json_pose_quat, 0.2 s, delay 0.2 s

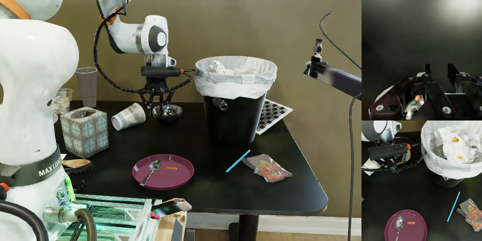R 614 -132 90, -17 0 -99, -30 95 5, 31. Camera -532 -370 562, 91 11 -40, 13 -99 0
{"arm": {"position": [0.614, -0.132, 0.090], "rotation": [0.083, 0.153, -0.985, -0.011], "gripper": 0.031}}

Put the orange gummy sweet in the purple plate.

{"arm": {"position": [0.677, -0.136, 0.101], "rotation": [0.107, 0.170, -0.979, 0.017]}}
